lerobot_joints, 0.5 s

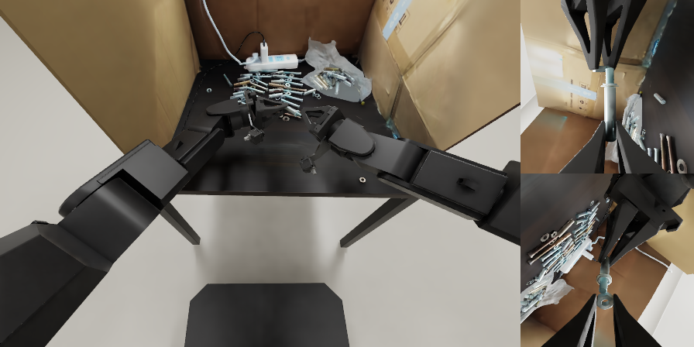R joints -37 39 67 -97 70 15 14, 610 -88 155, 81 54 -24, -15 58 80, 16. L joints 39 -8 -45 44 -46 8 57, 656 -37 130, 21 -98 7, -21 -11 -97, 10. Torso joints 60. Base. Camera 220 25 555, 50 0 -87, -1 -100 0
{"right_j1.pos": -37.0, "right_j2.pos": 38.5, "right_j3.pos": 67.3, "right_j4.pos": -97.4, "right_j5.pos": 69.8, "right_j6.pos": 14.6, "right_j7.pos": 13.7, "right_grip.pos": 16, "left_j1.pos": 39.5, "left_j2.pos": -8.2, "left_j3.pos": -45.0, "left_j4.pos": 44.2, "left_j5.pos": -45.5, "left_j6.pos": 7.8, "left_j7.pos": 57.1, "left_grip.pos": 10, "t1.pos": 60.0, "forward.pos": 0.0, "left.pos": 0.0, "turn_left.pos": 0.0}

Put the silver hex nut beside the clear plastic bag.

{"right_j1.pos": -50.4, "right_j2.pos": 40.1, "right_j3.pos": 89.3, "right_j4.pos": -99.5, "right_j5.pos": 109.2, "right_j6.pos": 28.2, "right_j7.pos": 10.6, "right_grip.pos": 0, "left_j1.pos": 39.6, "left_j2.pos": -8.3, "left_j3.pos": -45.0, "left_j4.pos": 44.8, "left_j5.pos": -45.4, "left_j6.pos": 7.4, "left_j7.pos": 56.8, "left_grip.pos": 0, "t1.pos": 60.0, "forward.pos": 0.0, "left.pos": 0.0, "turn_left.pos": 0.0}
